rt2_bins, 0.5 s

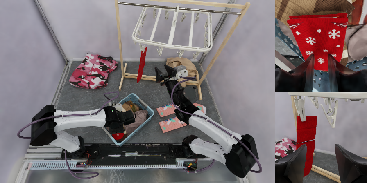R 314 -134 374, 86 33 38, 35 -94 1, 49. L 105 96 76, 36 5 -93, 10 -99 -1, 22. Camera -193 1 891, 57 -2 -82, -1 -100 2

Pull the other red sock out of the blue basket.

0 128 128 128 128 128 128 106 128 127 128 127 128 128 252
